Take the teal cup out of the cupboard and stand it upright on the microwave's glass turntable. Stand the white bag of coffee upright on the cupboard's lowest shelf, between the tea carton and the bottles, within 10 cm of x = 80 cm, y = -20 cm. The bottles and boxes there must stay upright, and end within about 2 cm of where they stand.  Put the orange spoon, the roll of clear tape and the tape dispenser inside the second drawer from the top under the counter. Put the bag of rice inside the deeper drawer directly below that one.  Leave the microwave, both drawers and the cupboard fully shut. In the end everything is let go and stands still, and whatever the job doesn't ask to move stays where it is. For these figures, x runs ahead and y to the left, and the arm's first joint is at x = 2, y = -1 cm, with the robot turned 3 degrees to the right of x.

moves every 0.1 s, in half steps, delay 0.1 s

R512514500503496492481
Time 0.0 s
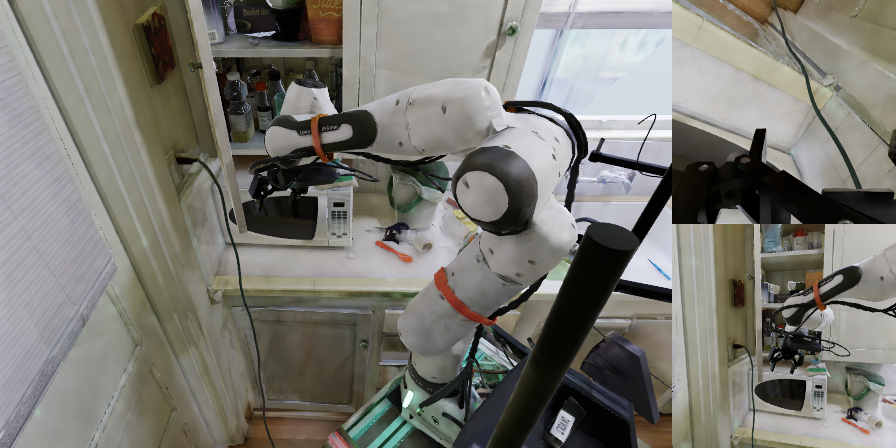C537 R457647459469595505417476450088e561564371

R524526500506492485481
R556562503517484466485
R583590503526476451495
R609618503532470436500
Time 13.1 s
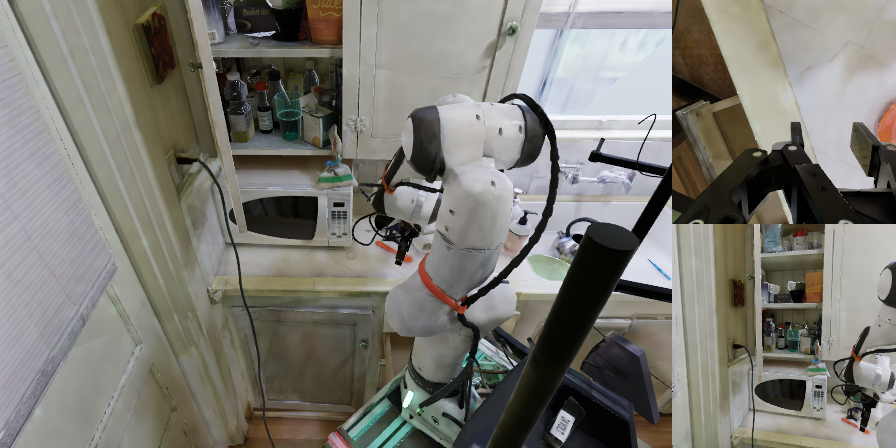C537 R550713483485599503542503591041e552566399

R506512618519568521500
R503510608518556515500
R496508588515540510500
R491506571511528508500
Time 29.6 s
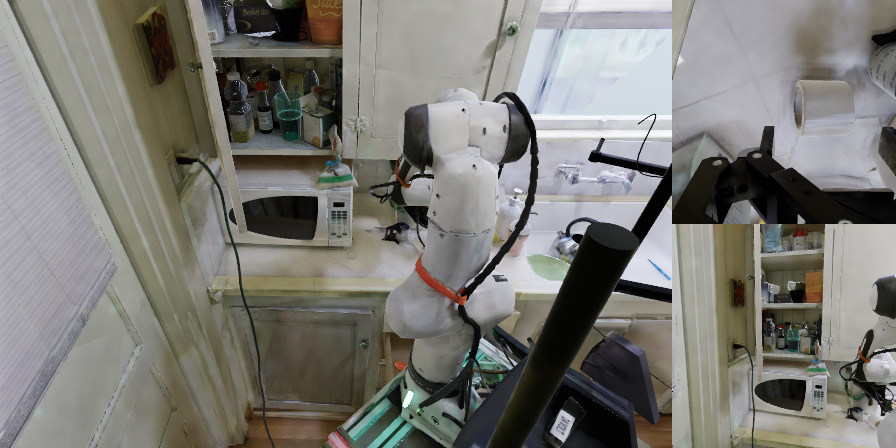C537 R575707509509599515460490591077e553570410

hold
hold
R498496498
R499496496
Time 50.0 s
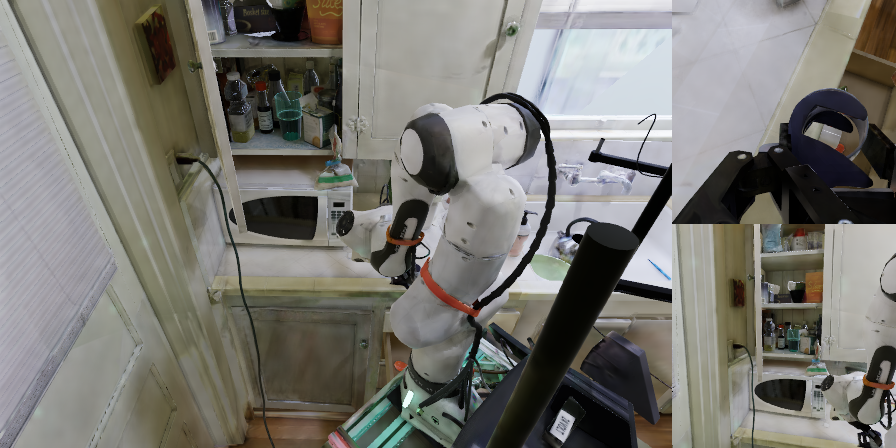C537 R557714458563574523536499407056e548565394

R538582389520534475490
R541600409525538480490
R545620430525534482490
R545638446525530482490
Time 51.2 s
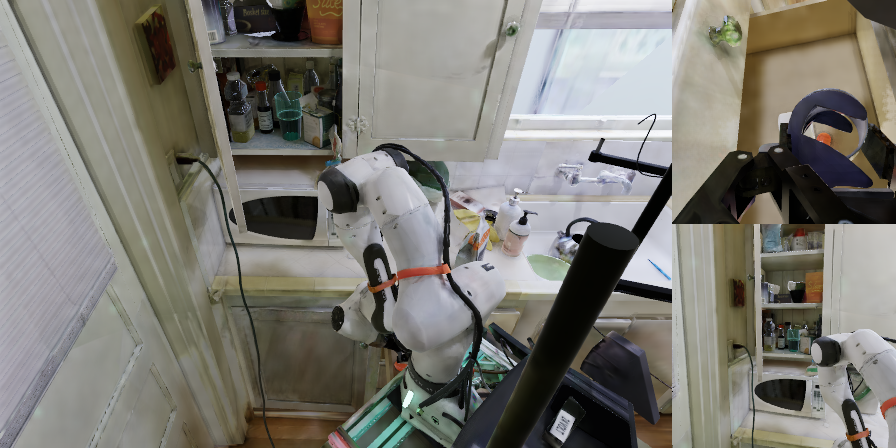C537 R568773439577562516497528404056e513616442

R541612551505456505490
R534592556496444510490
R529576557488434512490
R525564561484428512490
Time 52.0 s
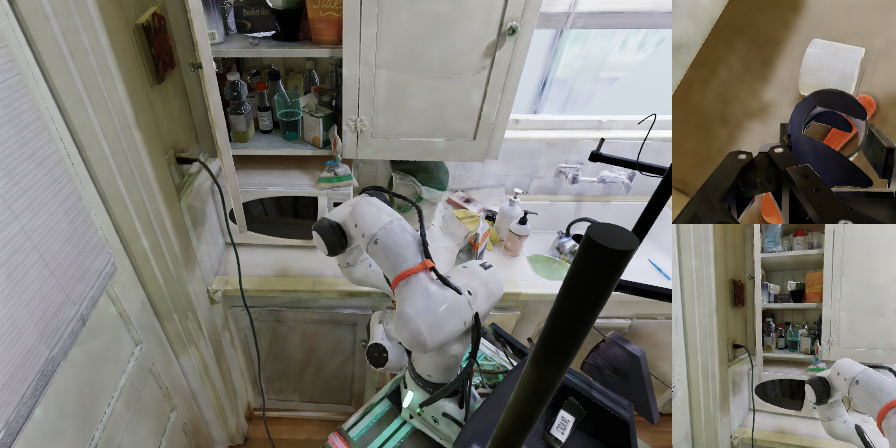C537 R573806446550576541541522411055e509648446

R509522548504476499490
R509510546509484497490
R509494544511488496514
R508488542509490495514
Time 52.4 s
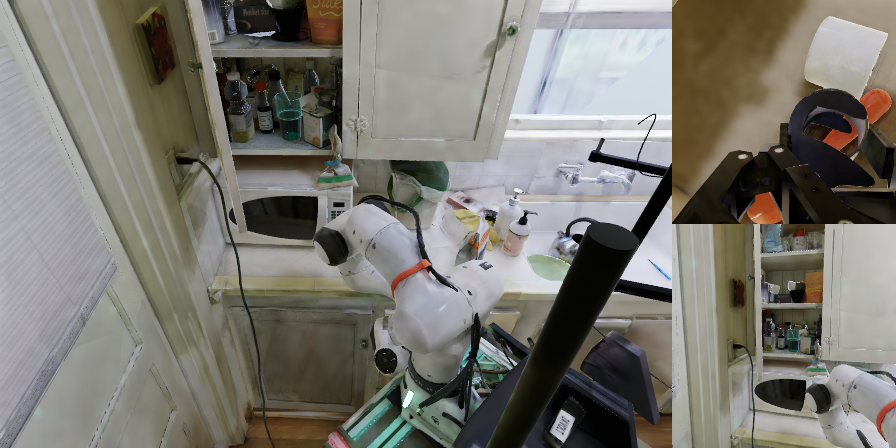C537 R574812447545578543548520415055e509655446

R508486542509490495514
R508484540509490495508
R508480538509490495500
R509476536509490495500
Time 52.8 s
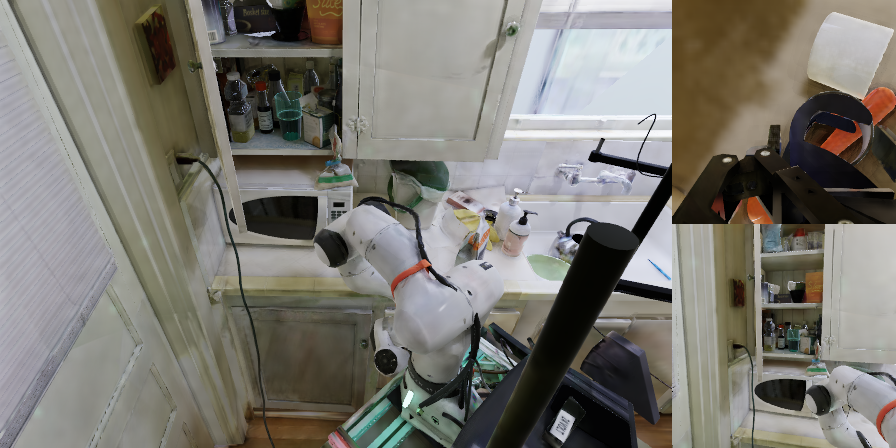C537 R573813448545578544548520415069e509656446

R507476532509492497500
R503480523507494497500
R500484510
R498488502
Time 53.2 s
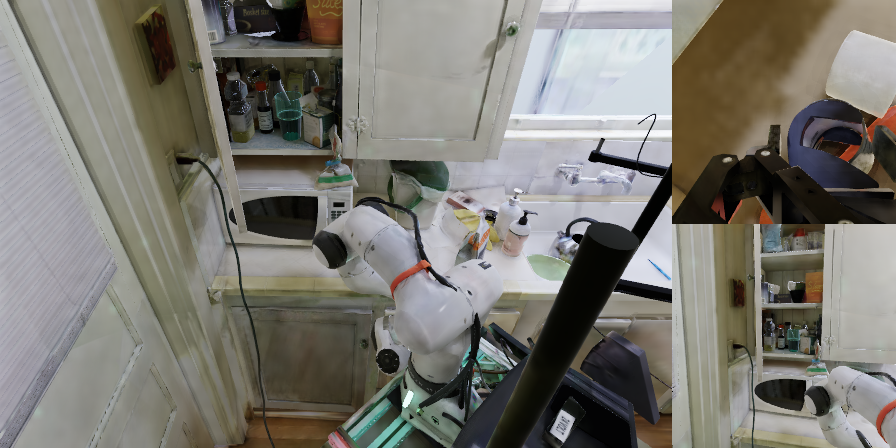C537 R575811453544575549552522418069e508655445

R498490498
R500490498
R500492498
R500496500
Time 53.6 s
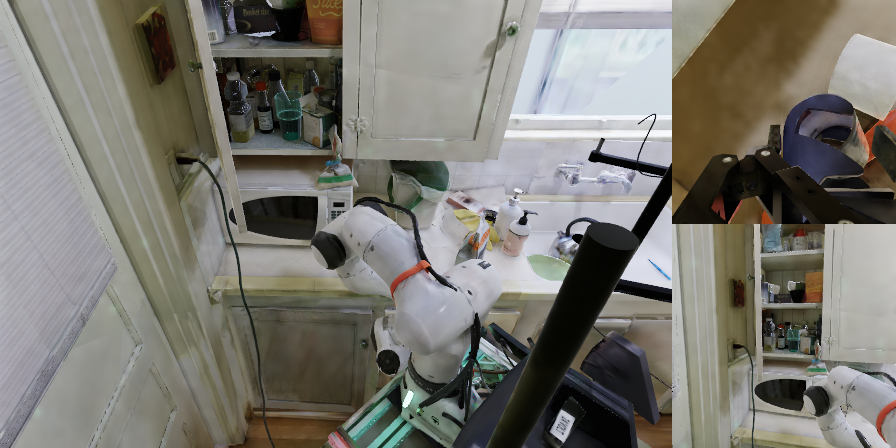C537 R574810452544575549553523418069e507655444

hold
hold
hold
hold
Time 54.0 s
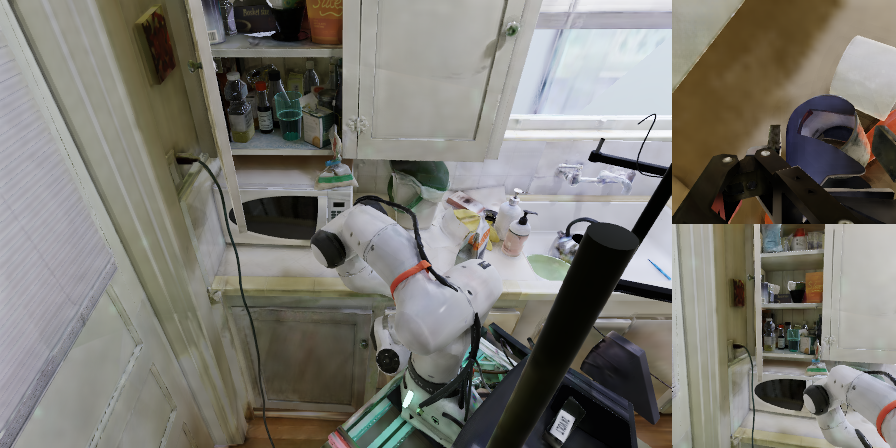C537 R574810453544575549552523418069e507654445

hold
hold
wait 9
R493494495
R489486490
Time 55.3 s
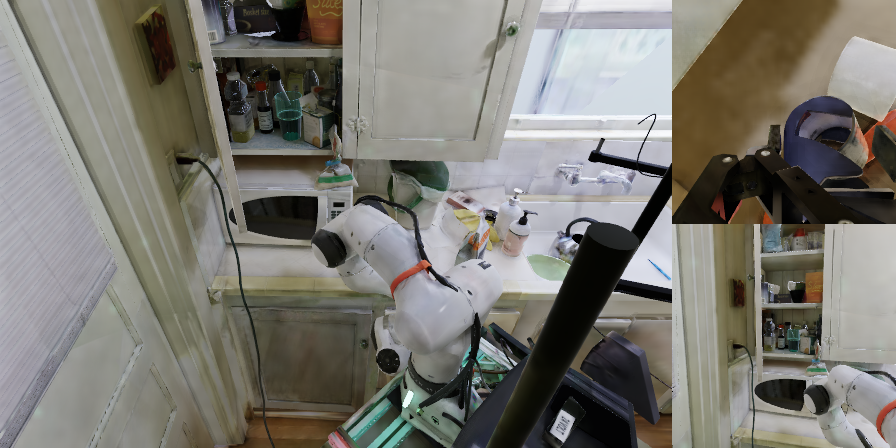C537 R574810452544575549552523418069e508654445

R479468480494498499500
R468448473490498496500
R456428469487500494500
R446416467483502491500
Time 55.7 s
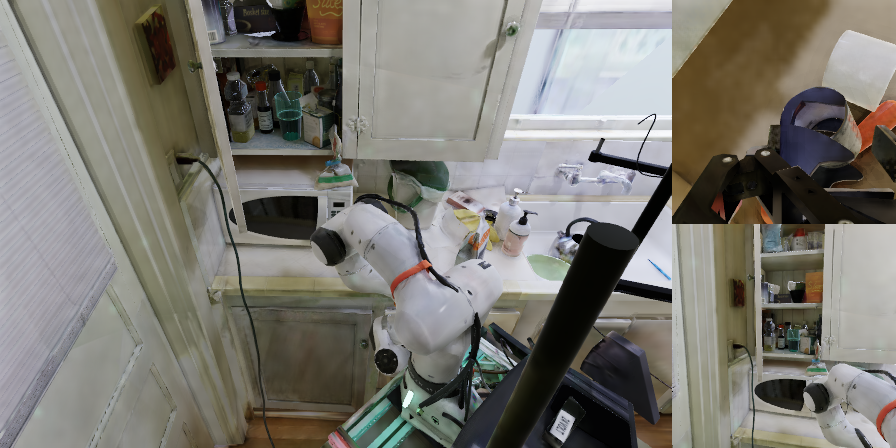C537 R573808450545576547551522417069e507651444

R435406463487512492500
R430402459491522491500
R428404446497534491461
R427410436501540492461e470396457
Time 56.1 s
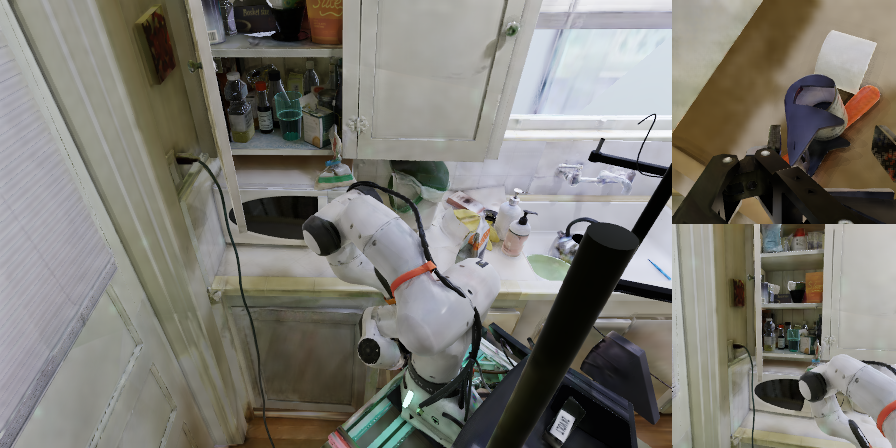C537 R565798445553575540544516411067e503640441

R429420426503546492464
R432428416503550492473
R435440411504558490483
R438448407504564490493
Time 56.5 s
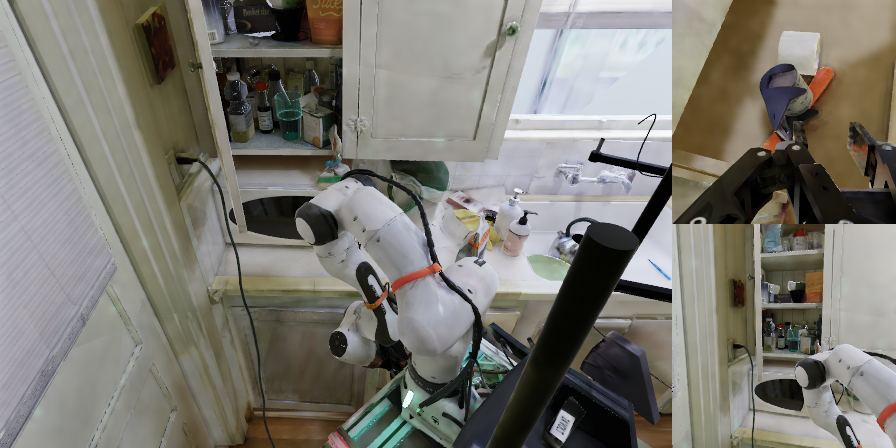C537 R553788433566571523515518403029e500628437

R446460404500566488500
R456468404498566488500
R470482394492562489500
R477496389488558488500
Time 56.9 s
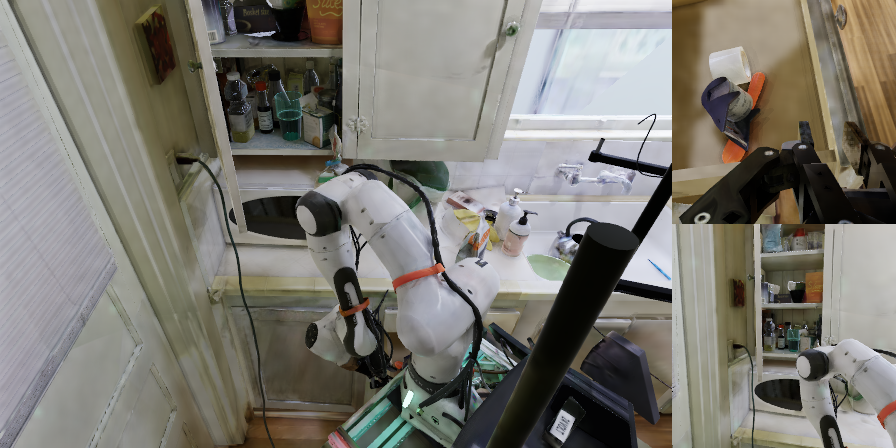C537 R544784419574568502485519403029e501624437

R485524402487544492500
R493552418487534494500
R502574450492518499500
R506590473496506501500e483594505
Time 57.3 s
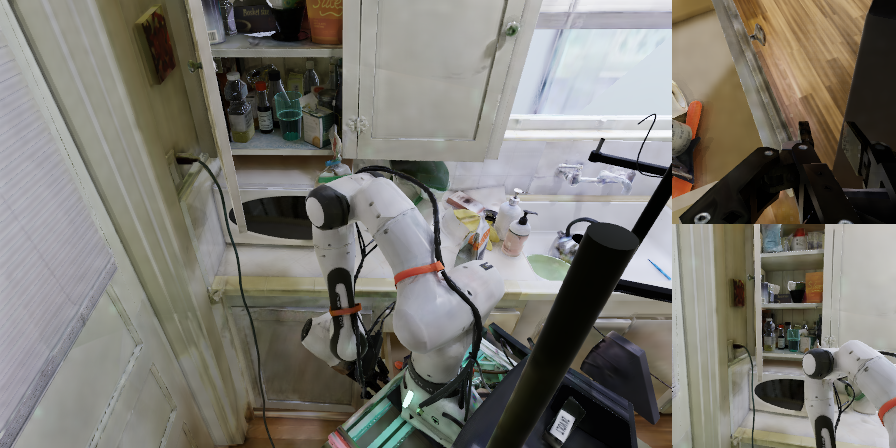C537 R542786405573565479461514409029e506629442

R507578497501496504500e473574494
R507562517505490505500
R511540544512480504500
R510524562515472504500
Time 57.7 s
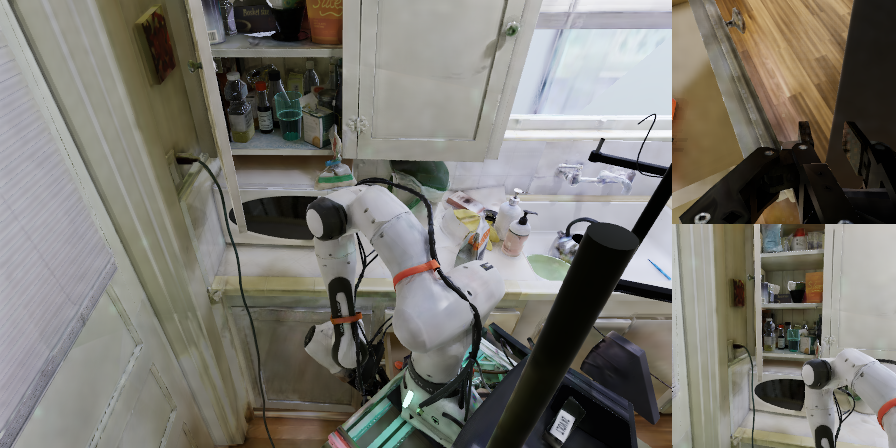C537 R543794405572566478460513409029e505636443

R509518586523464506500
R509516607530458505500
R508514629534454505500
R508510643536450506500
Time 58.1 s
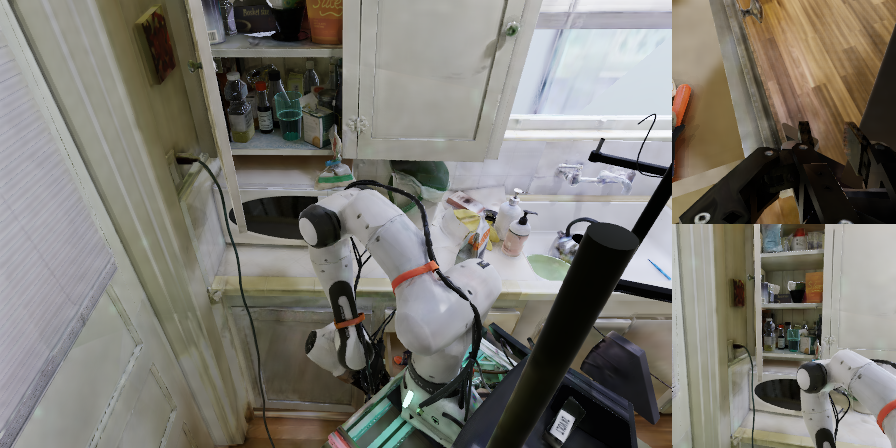C537 R544796411573567491472519406029e500637439

R506508653540444506500
R505508659541442507500
R505508663545436507500
R505510663549434510500e413558381
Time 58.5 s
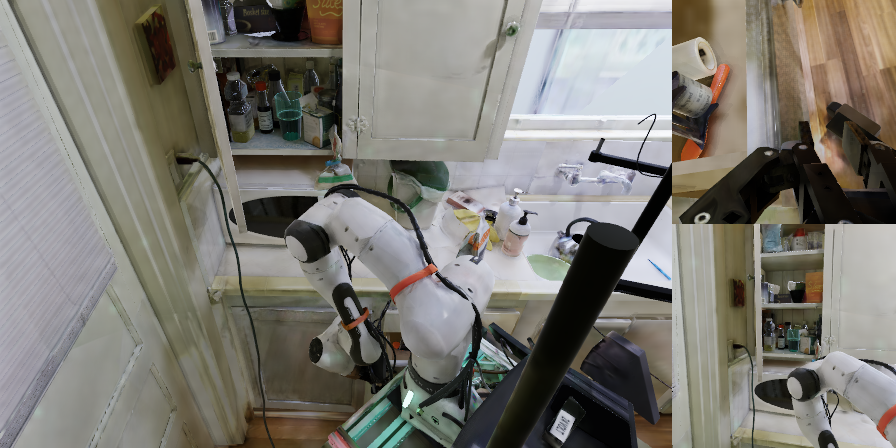C537 R547797429571568520494534406029e492638430

R502512652547438509500e425570387
R500514640543442509500
R496514615535456510500
R493512594527466508500
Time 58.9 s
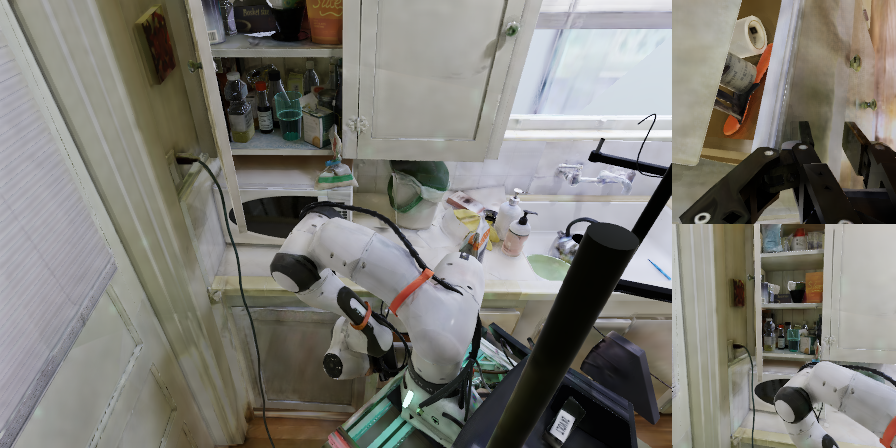C537 R549797448559563551516552416029e483644418

R492510576519476507500
R490508565515482506500
R489504555511486506500
R489502547509486506500
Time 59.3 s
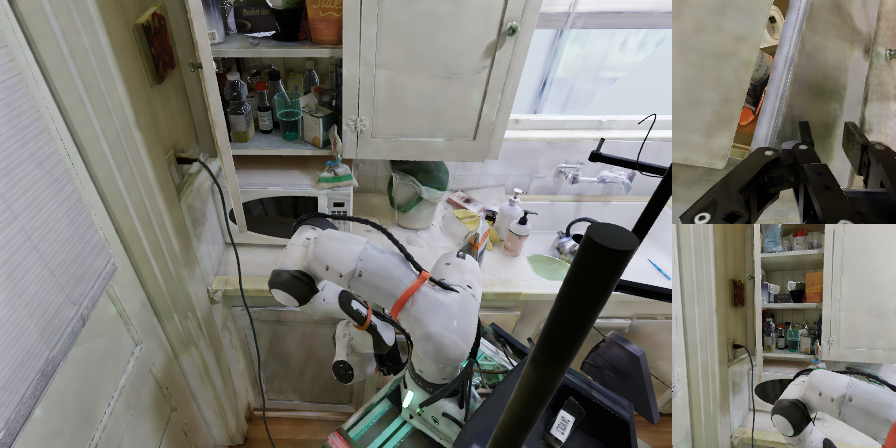C537 R549798455553560560521559422029e481649414

R488502539508488503500
R489502533508488503500
R487502530506490503500
R487502528506490503500
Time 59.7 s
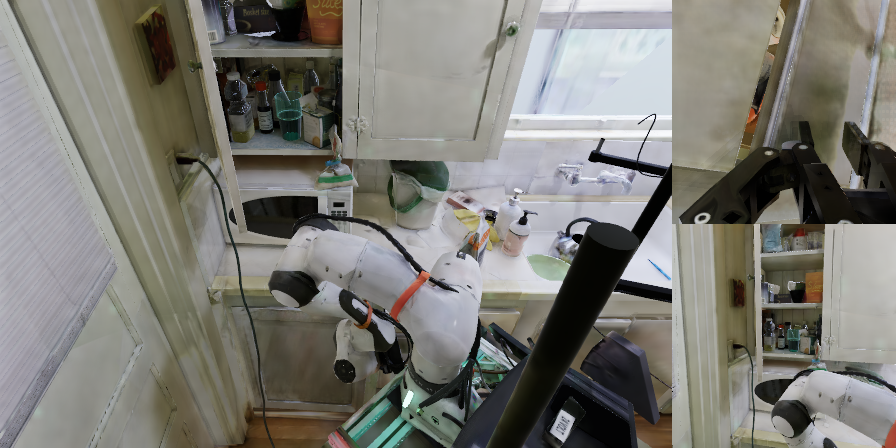C537 R549798457552560562522561423029e481650414

R487502528506490503500
R488500526506490501500
R488500522504492501500
R489500520504494501500
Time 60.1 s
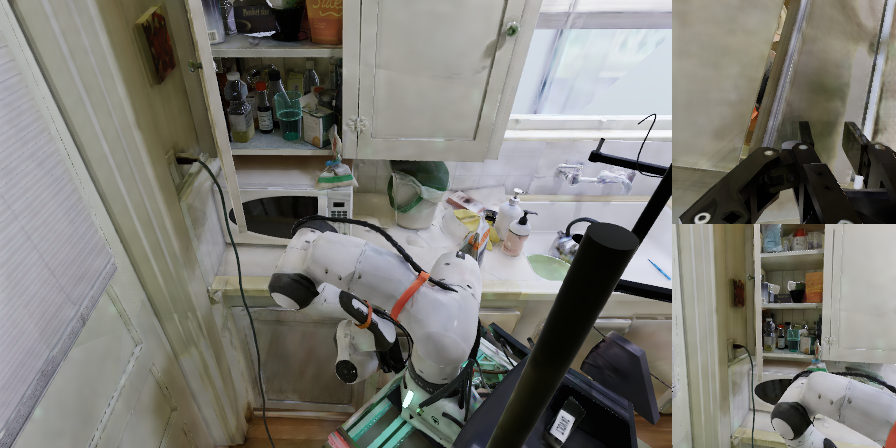C537 R549799458550559564523561425029e480651413

R489498520
R491498521
R491498519
R491498519
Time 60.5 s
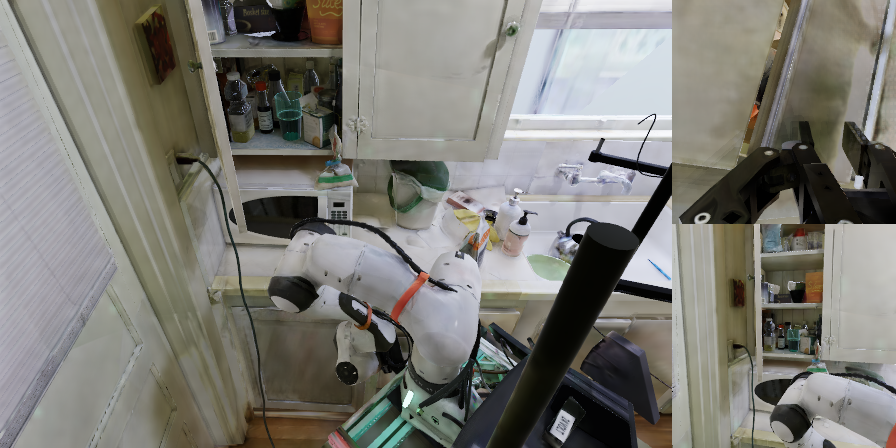C537 R549799458549559564524562425029e480651412

R491498519
R491498519
R491498519
R491498519
R491498519
R489506506503496505492
R489516494503496509492
R488548476507498521494
R491578456507500532500
R494616459512502542500
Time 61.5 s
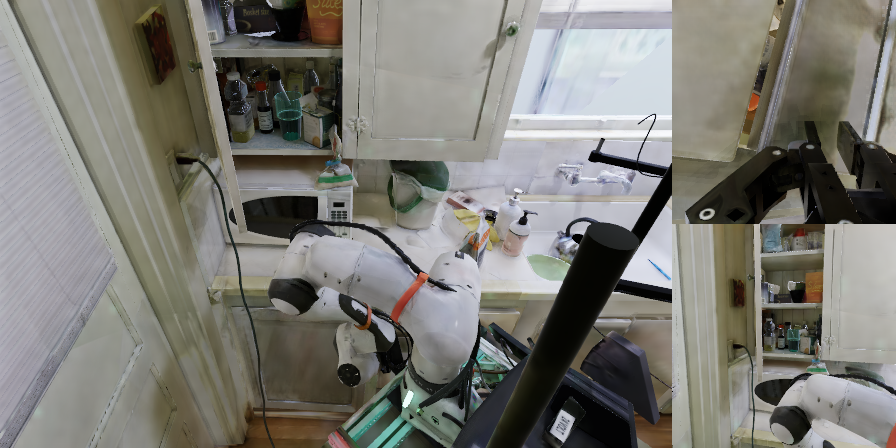C537 R547801458544560567521565427021e480654412

R499642465513504549500e539620522
R505642483511506544500e551620536
R511634496508508538500
R515602508503510523500
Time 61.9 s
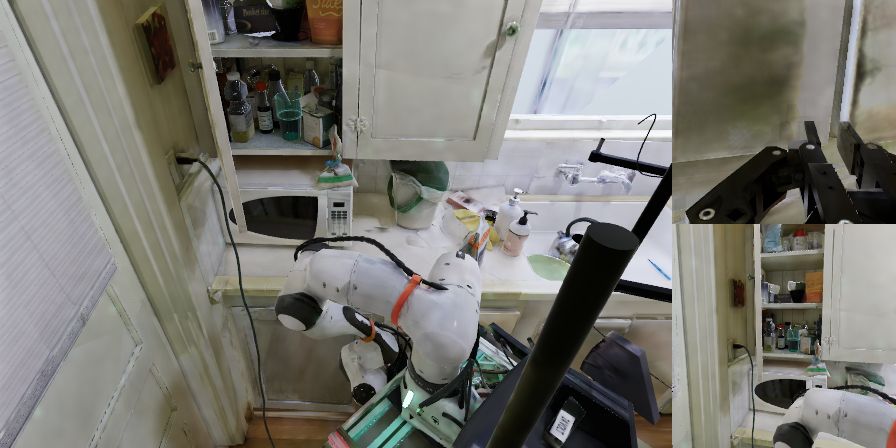C537 R544820456527563573505575434021e484668412

R512574516500510512500
R508552515497508506500e548528558
R506538513496508501500e543514559
R509528509496506499500
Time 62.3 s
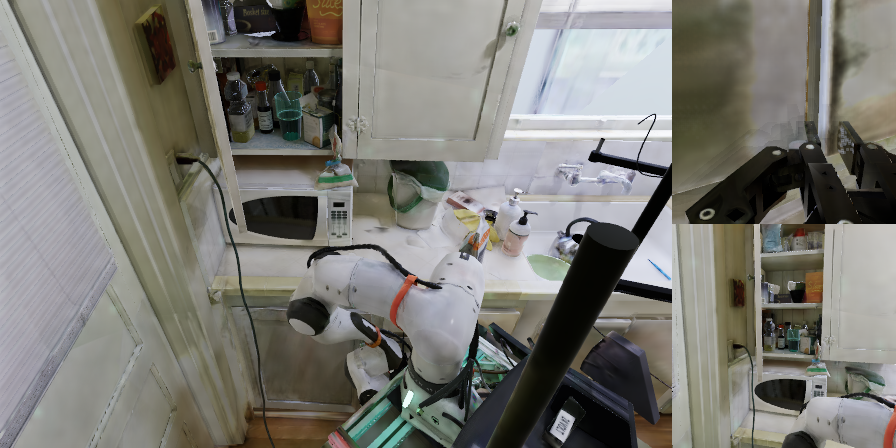C537 R545829459524564573498575434021e489677416

R511524510497506495500
R511518508499504496500
R510516504499502494500e534504544
R510512500499502494500e534500544
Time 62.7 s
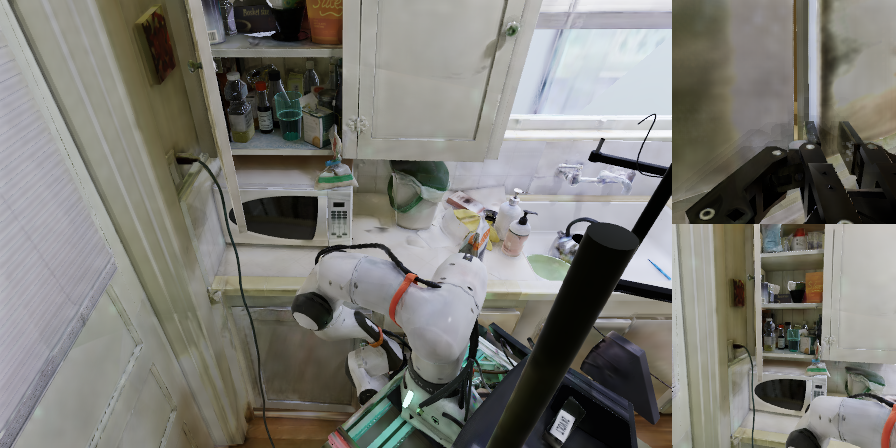C537 R545832460525565572496575434021e492678420

R511512498497502493500
R511512498495502495500
R509512495495502495500
R509512495493502495500
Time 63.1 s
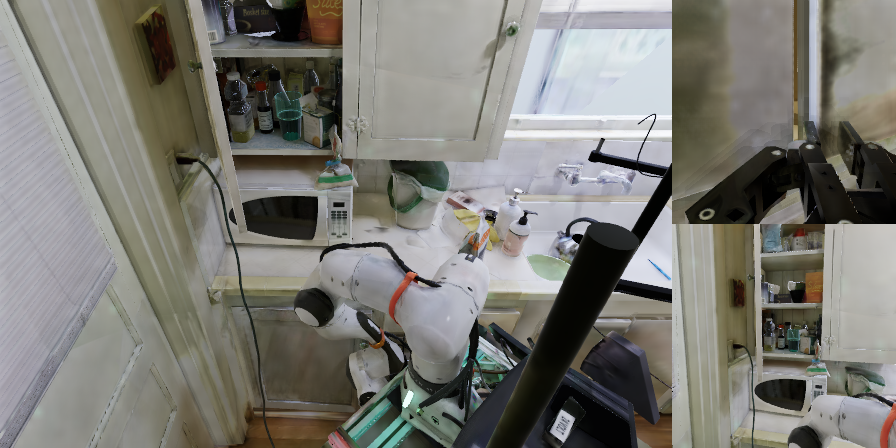C537 R545832460524563573497576435022e494678422

R509512495493504495500
R509512495493504495500
R509512495493504495500
R509512495493504495500
R509512495493504495500
R509512495493504495500
R509512495493504495500
R509512495493504495500
R509512495493504495500
R509512495493504495500
R509512491493504495500
R508512485491504494500
R509514471489504494500
R509518457487504494500e526494539
R508518438481504495500e528490543
R507518420477506494500
R507518402471508493500
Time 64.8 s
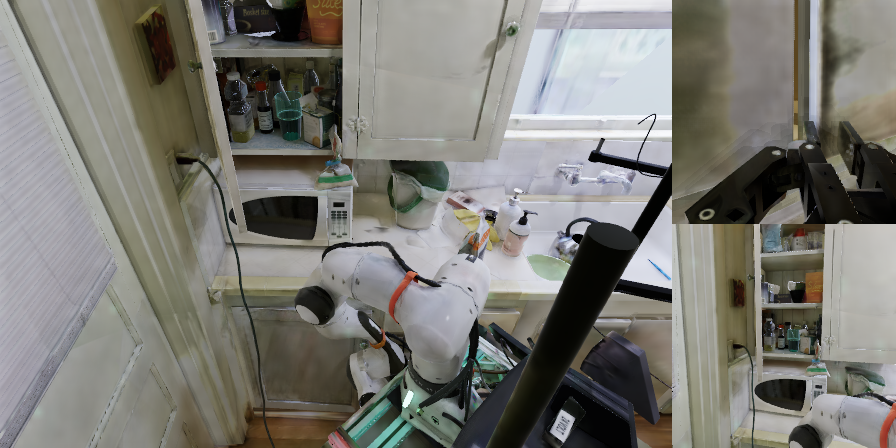C537 R545832460524563574498576435022e494678423

R506518387467508493500
R507514382461506490500
R508510384458504485500e518468539
R512502411458500481540e519464544
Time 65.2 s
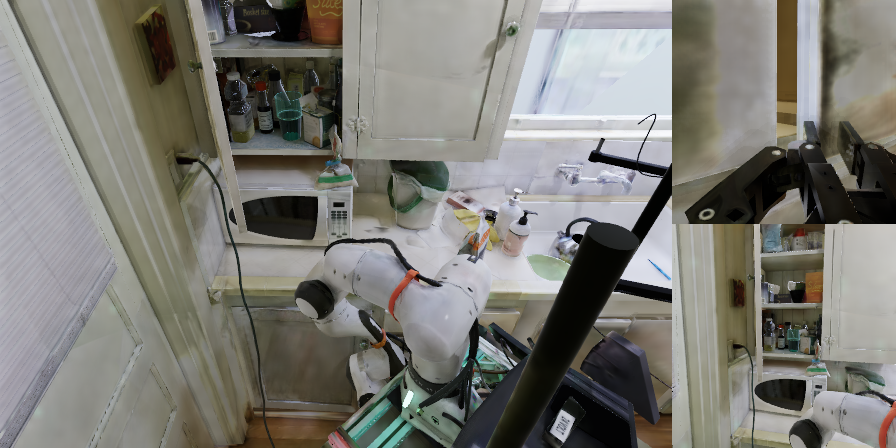C537 R545832454525567570499573431022e495676425

R516496438459498477540
R519498473465496476537
R519496505471494477528
R518510517475496480519
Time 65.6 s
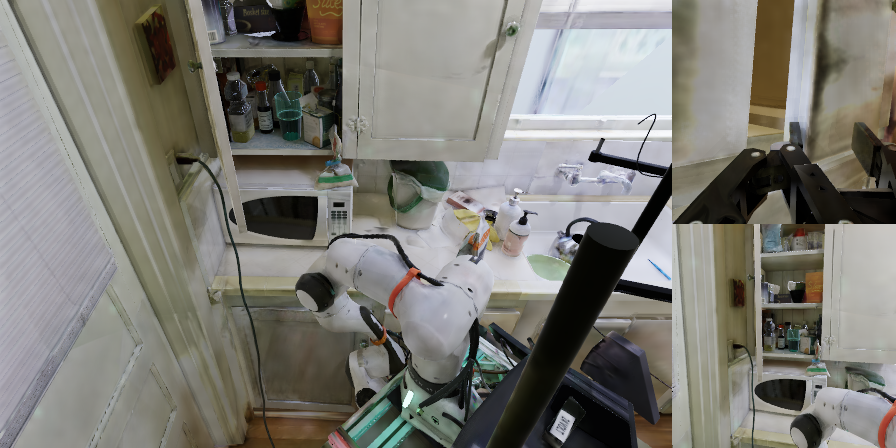C537 R546833449529573562507563423047e496674428

R515526519476498482510e545502546
R514538498475500482500e550512544
R516546478471504481500
R516540450469508479500
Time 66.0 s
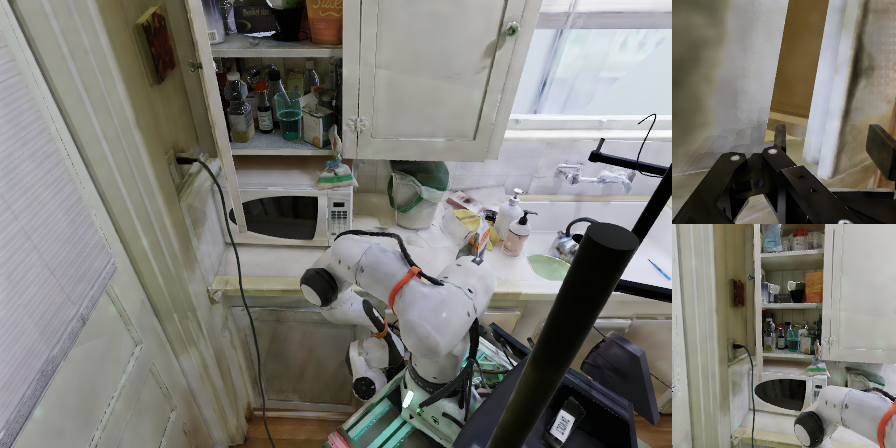C537 R547835455532575559515557419062e500674432

R511528431467510479500
R502514407465514478500
R496504394463516478500e517486521
R494502359455524479500e520482527
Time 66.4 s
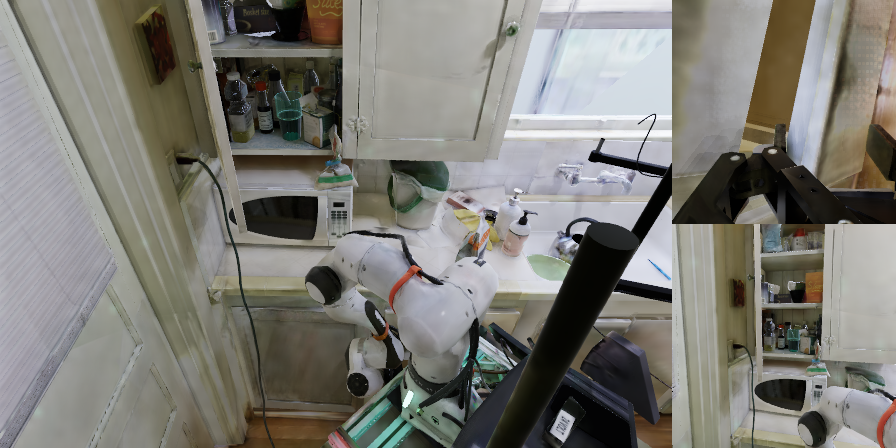C537 R549837452540576551519548414062e503675434

R490500330447530479500
R486498309442538483500
R483496301441542487500
R480496307445546491500
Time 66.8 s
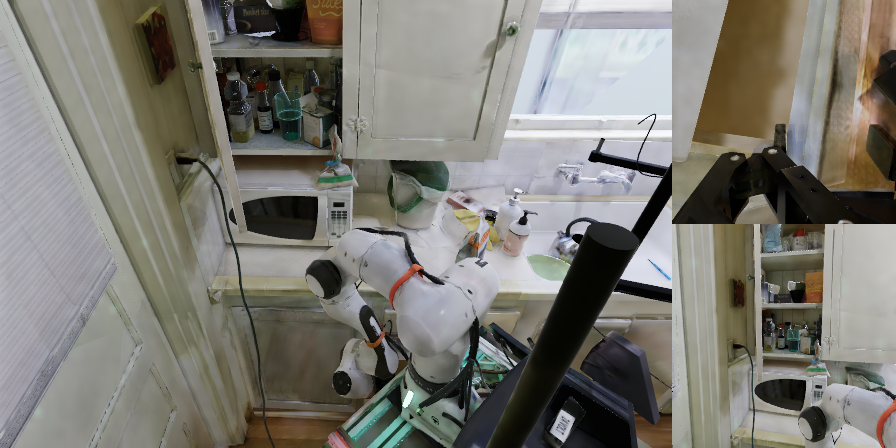C537 R549836439555576536514534407062e504673436

R478496316448548496500
R477494340455546501500
R479494365461540504500
R480494396469532505500
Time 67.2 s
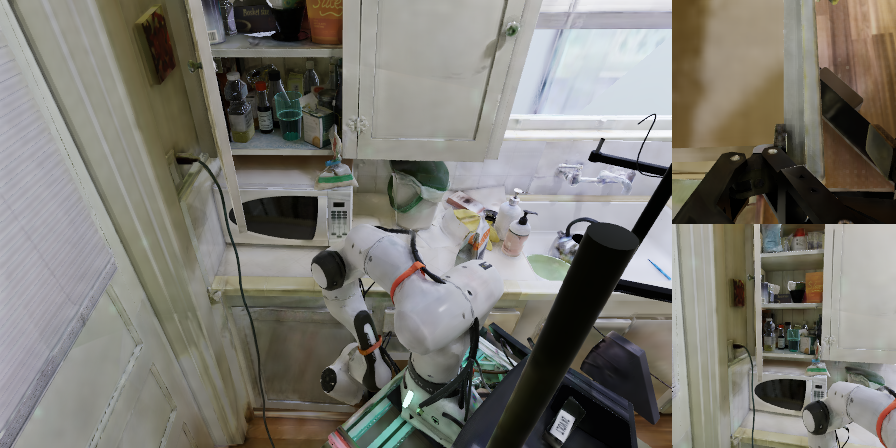C537 R547835419563577512496518402062e508673440

R483494418475524504500
R486494437481518505500e513498510
R486494447483512503500e505496505
R485494451485510504500
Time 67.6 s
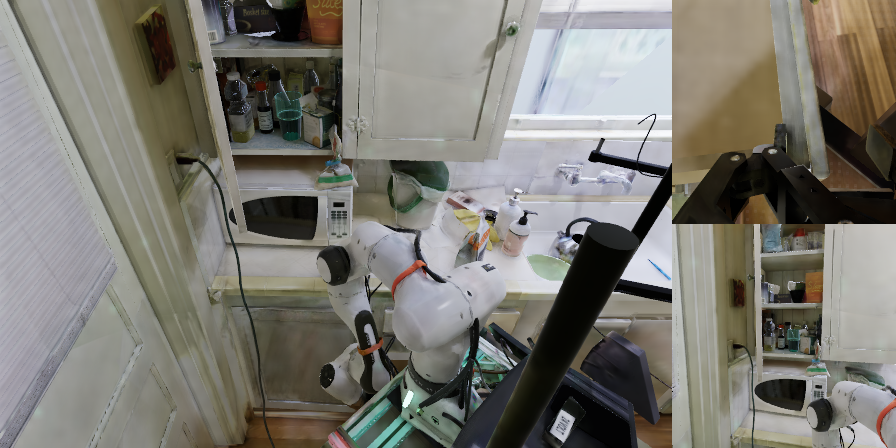C537 R547835414563578502488513402062e512673442

R487494453485508504500
R487494453485508504500
R487494453485508504500
R486494457487508504500
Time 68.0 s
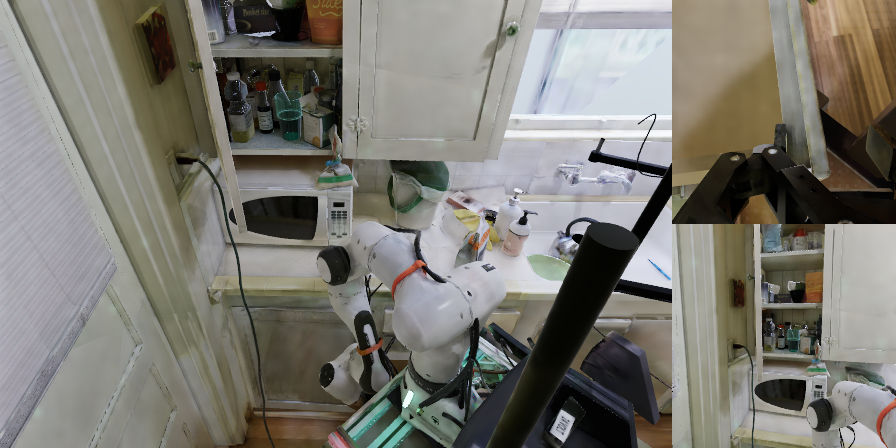C537 R546835412563578500487511401062e512673442

R487496468491506505500
R489496482495504503500
R490498488
R490498488
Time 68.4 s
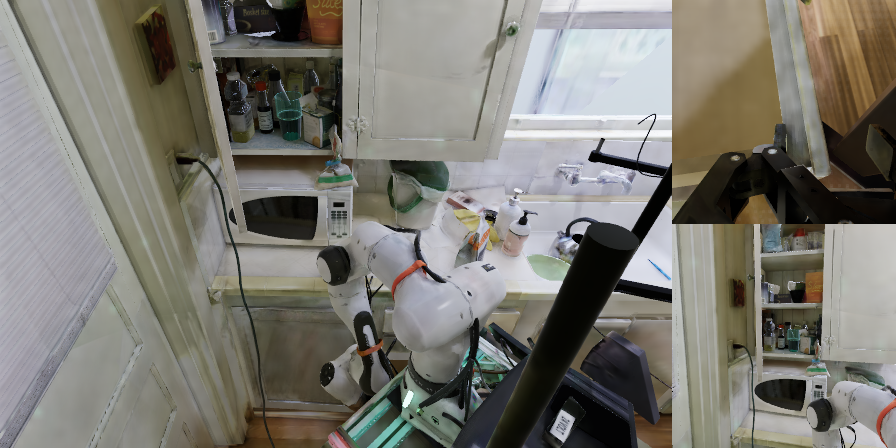C537 R546835409562578496485508401062e512673442

R490498488
R490498488
R490498488
R490498488
R490498488
R490498488
R490498488
R490498488
R490496496498500502500
R489496504500500502500
R491480521506498503500
R492466537510496502500
R490432549514496502500
R490398561518496501500
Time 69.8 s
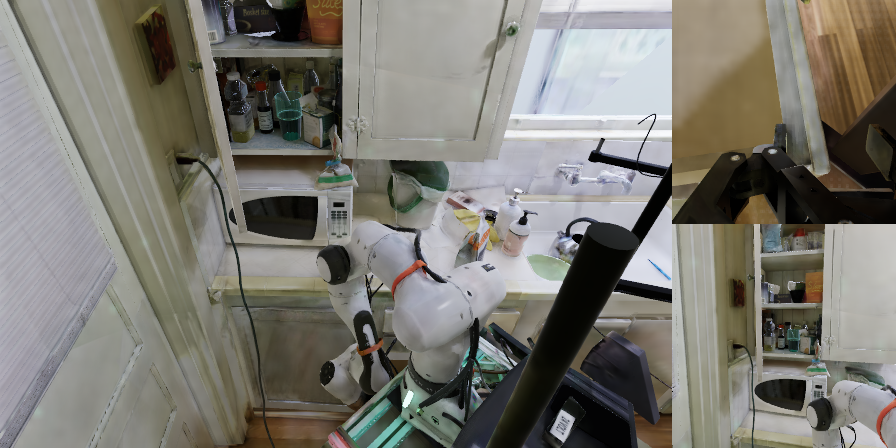C537 R546834409562579496484507401062e511671443

R484354576523494497500
R478320588525494498500e452314498
R471292595529494496500e455282487
R468274598531496497500
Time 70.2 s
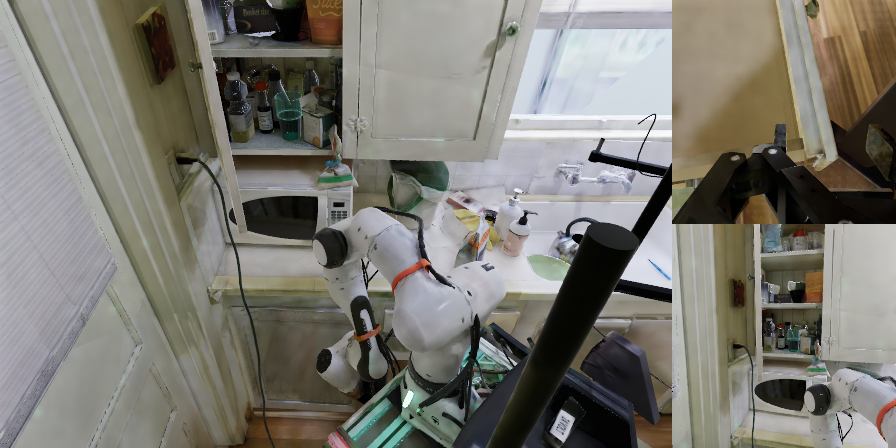C537 R542819414561579499484511402062e508656444

R467264596535498497500
R469258594537500498500
R471256595541504498500
R471256593544508501500
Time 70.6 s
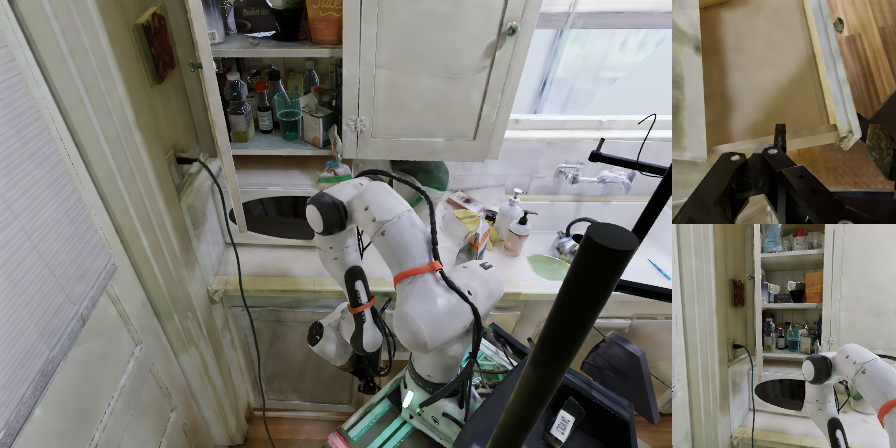C537 R534788426559580507482522404062e508623440

R474262591548512504500
R476270589550514506500
R480276590551520508500
R482280590553524510500
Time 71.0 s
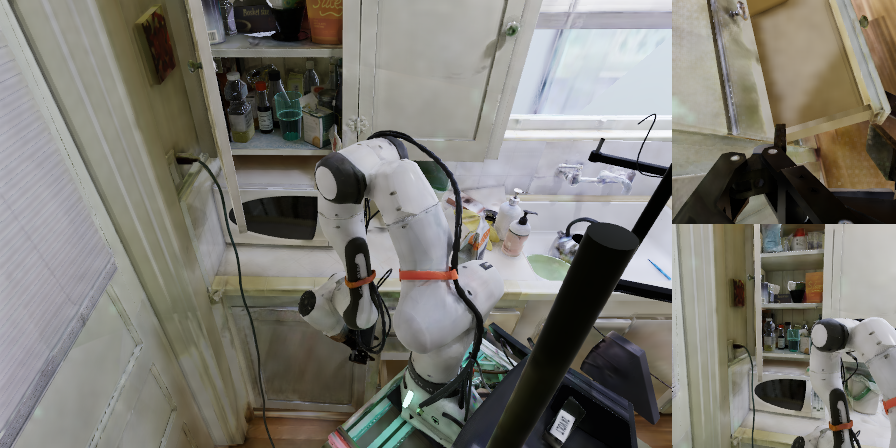C537 R528760436556581516473537411062e516594427

R483282593553526512500
R485286593552526514500
R487288595550526516500
R491290596548524516500
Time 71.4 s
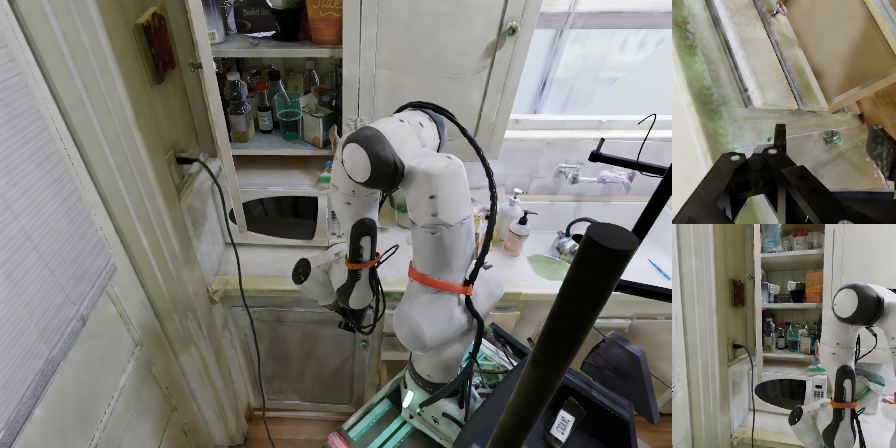C537 R521735448551582526457551426062e529575408

R493290596544524519500
R493290596543526523500
R496296592539528524500
R498302589536530526500
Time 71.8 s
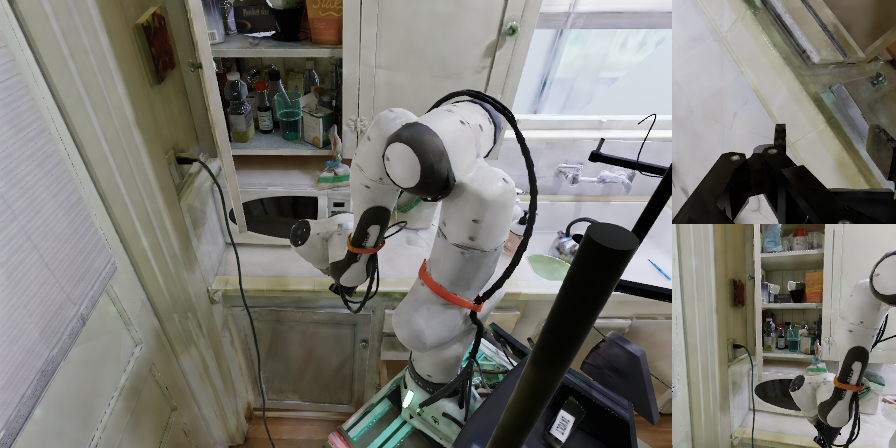C537 R515709462543583535440555442062e544565388

R500304587534530530500
R498302591533532534500
R495298594531530535500
R495296594531530537500
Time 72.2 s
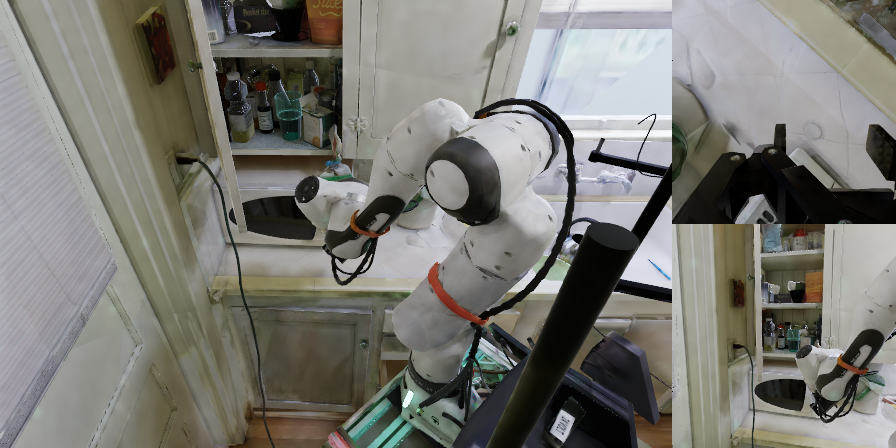C537 R511687473533585541424550458062e555564374

R496296592528528539500
R494298590526526541500
R494300590524522540500
R490302590524520542500
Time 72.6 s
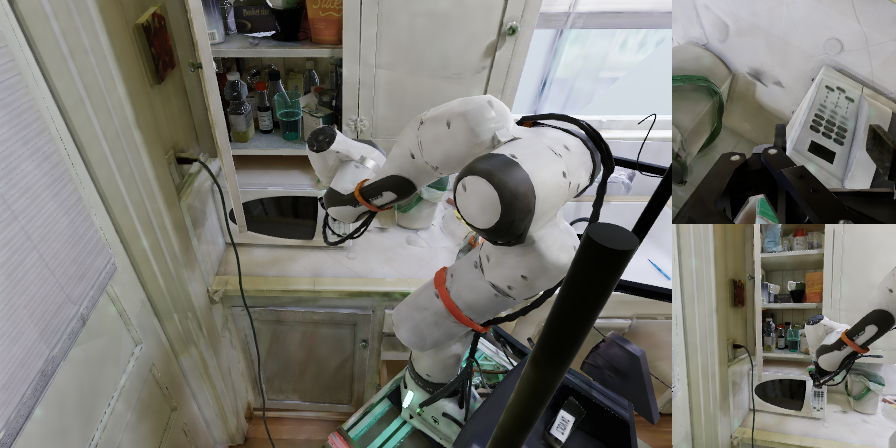C537 R507656488517585551408532477062e563565364

R486310587522516540500
R483318584522512540500
R481326580520510538500
R482332578521508536500
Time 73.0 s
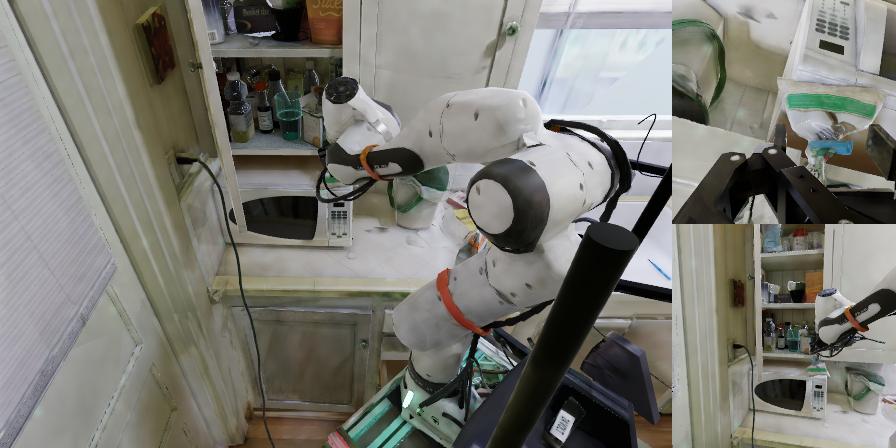C537 R505632499503581559402515485062e567566362

R486364563516506527500
R488396549511504518500
R493438531505502509500
R495468521
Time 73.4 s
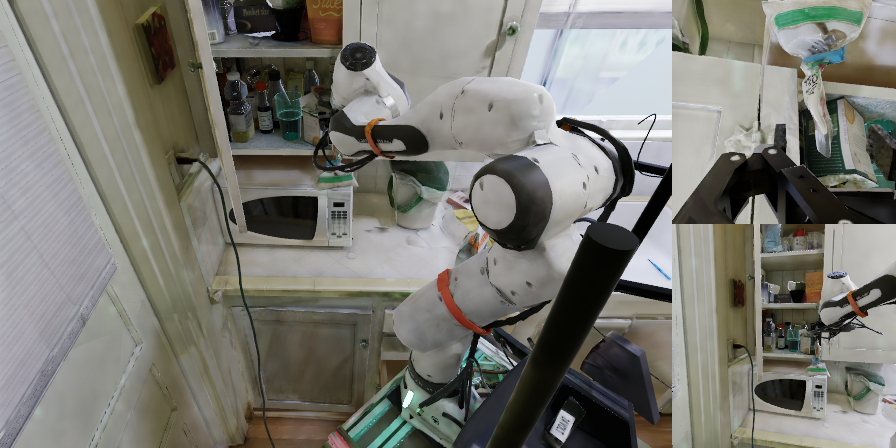C537 R502613507493575566401501489062e568566363

R498484516
R500490512
R500490510
R502488511
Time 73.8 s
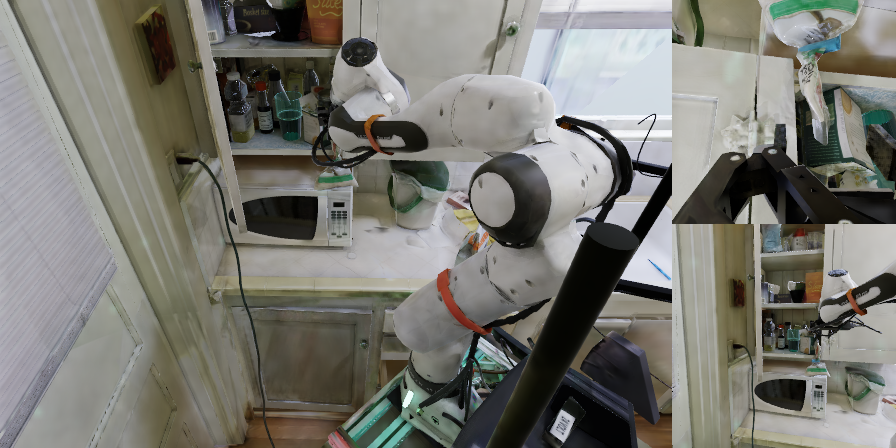C537 R502612508492574567401500489062e568566363

R503488509
R503494505
R504498501
R505502497
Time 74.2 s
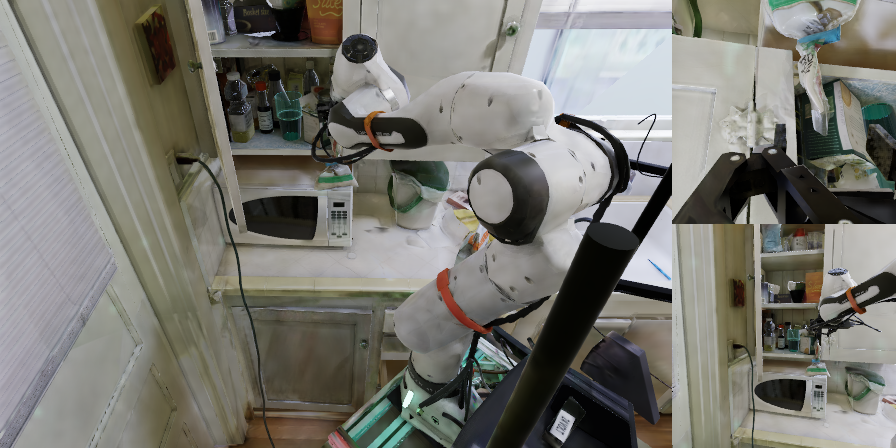C537 R501610510492574567401499489062e568566365

R505502497
R505500497
R503500496
hold
